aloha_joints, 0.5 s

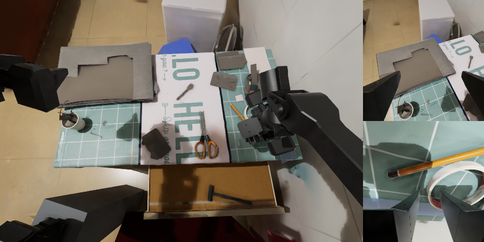R joints 18 129 100 -51 18 -107, 463 -211 20, 25 -24 -94, 82 57 8, 28. L joints -1 70 73 -44 -1 1, 353 306 273, 76 0 -66, -2 -100 -2, 86. Camera 242 5 519, 30 9 -95, 26 -96 0
[-0.016, 1.220, 1.271, -0.762, -0.010, 0.016, 1.00, 0.322, 2.257, 1.744, -0.885, 0.309, -1.865, 0.33]

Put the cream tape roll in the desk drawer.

[-0.016, 1.220, 1.271, -0.762, -0.010, 0.016, 1.00, 0.320, 2.262, 1.740, -0.878, 0.309, -1.866, 0.00]
